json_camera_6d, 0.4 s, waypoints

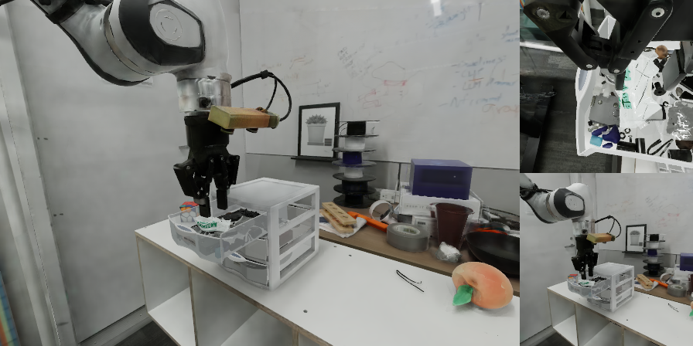R -85 63 434, 4 98 19, 55 -18 81, 42. Camera 318, -4 -98 -19
{"arm": {"position": [-0.085, 0.063, 0.434], "rotation": [-0.833, -0.074, 0.548, 0.552, -0.183, 0.814], "gripper": 0.042}}

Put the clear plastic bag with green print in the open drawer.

{"arm": {"position": [-0.090, 0.008, 0.419], "rotation": [-0.832, -0.075, 0.549, 0.553, -0.181, 0.813], "gripper": 0.042}}
